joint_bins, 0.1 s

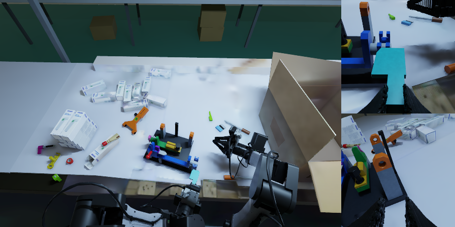R joints -22 104 49 5 -77 -35, 382 -206 127, 50 85 -18, 81 -53 -25, 22. L joints -87 92 31 27 -62 -32, 168 -86 114, 90 -33 -28, -34 -94 2, 16. Camera -53 -8 872, 62 3 -78, 4 -100 -1

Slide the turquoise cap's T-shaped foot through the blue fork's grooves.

128 128 128 128 128 128 58 129 128 127 131 129 130 0
